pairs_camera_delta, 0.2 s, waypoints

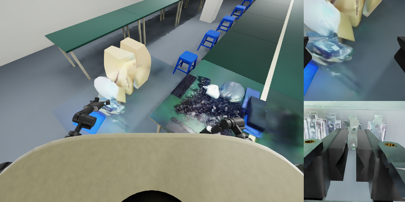R 424 318 880, -1 55 84, 78 53 -34, 8. L -418 -4 893, -3 -28 96, 100 1 3, 78. Base. Camera 935, 0 -54 -84

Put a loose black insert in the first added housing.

R: position x=-1 y=-1 z=+2 rotation rx=+0.1 ry=+0.0 rz=+0.0 grip=-5 | L: position x=+0 y=+0 z=+0
